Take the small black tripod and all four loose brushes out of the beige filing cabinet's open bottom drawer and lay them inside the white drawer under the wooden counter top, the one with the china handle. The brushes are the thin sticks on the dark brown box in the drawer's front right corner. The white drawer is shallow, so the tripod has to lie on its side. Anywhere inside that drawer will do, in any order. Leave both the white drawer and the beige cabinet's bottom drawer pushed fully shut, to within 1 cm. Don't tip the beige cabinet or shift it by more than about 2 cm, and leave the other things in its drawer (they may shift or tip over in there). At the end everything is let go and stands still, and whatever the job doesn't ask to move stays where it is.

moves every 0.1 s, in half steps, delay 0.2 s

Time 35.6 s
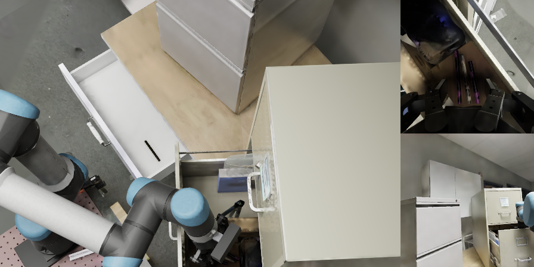C568 R510831300523596483447498415055

R499524498
R500514500
R500508500
R500504500500502500460
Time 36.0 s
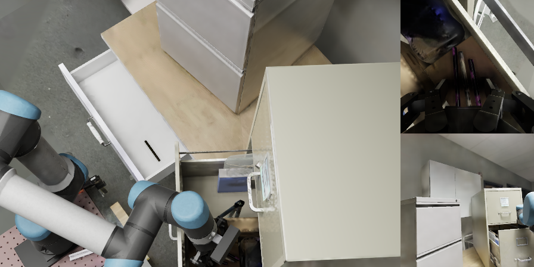C568 R510836300523596483447498415055

R500502500500502500460
R500500500500502500460
hold
R500500500500500500461
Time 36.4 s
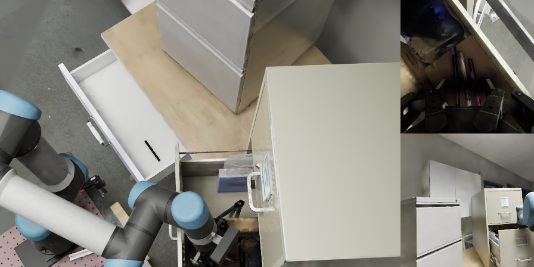C568 R510836300522596483446498416047

R500500500500500500475
R500500500500498500478
R500500500500498500478
R500500500500498500478
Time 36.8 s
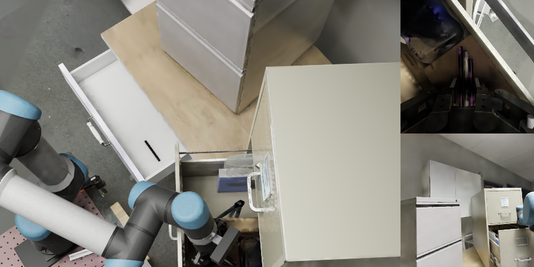C568 R510837300522596483446498416023

hold
hold
hold
hold
hold
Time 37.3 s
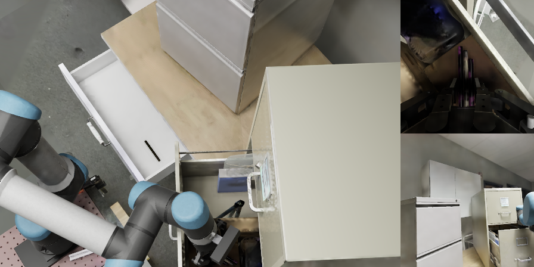C568 R510837300522596483446498416023

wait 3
R500486500
R500472500
R501450502
R501430502
R501412502
R501398504
R501404504
